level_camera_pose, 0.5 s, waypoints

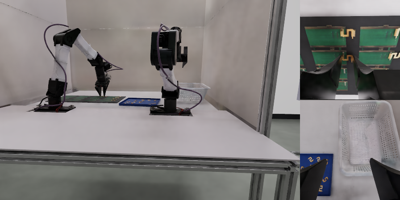R 149 -11 1114, 14 43 89, 99 0 -16, 94. L -341 194 1274, 3 91 41, 100 1 -10, 27. Camera 226, 0 18 98, 100 0 0
R537497529514543589599500484094 L415549569503591541600501490027

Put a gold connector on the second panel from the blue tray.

L415550569503591540600501490020
